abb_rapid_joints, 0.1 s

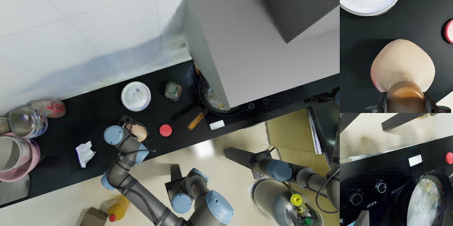R joints -121 -87 -92 -111 123 156, 338 -491 356, 3 63 -78, 22 75 62, 88. L joints -56 -88 -101 -80 91 74, 467 462 266, 1 0 -100, -64 -77 -1, 45. Camera 415 233 1330, 9 -3 -100, -30 -95 0
T_ROB_R: MoveAbsJ [-121.4,-86.8,-91.8,-110.6,123.2,156.1], vmax, fine, tool0;
T_ROB_R: g_MoveTo 87.6;
T_ROB_L: MoveAbsJ [-55.7,-88.1,-100.6,-80.4,91.5,74.0], vmax, fine, tool0;
T_ROB_L: g_MoveTo 44.8;

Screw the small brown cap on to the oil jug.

T_ROB_L: MoveAbsJ [-55.7,-88.3,-101.0,-80.0,91.5,74.1], vmax, fine, tool0;
T_ROB_L: g_MoveTo 5.2;
